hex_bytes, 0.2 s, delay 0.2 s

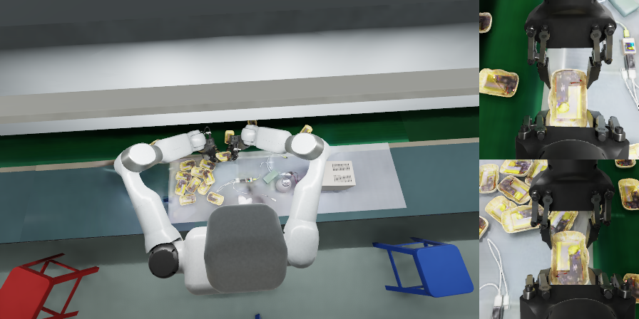R -85 1280 450, -43 90 -6, -13 0 99, 58. L -129 1284 445, 36 93 5, 13 0 -99, 58. Camera 1374, -1 95 32, 100 1 0

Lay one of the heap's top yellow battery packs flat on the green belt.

8008008008008008008CA800800800800800800159
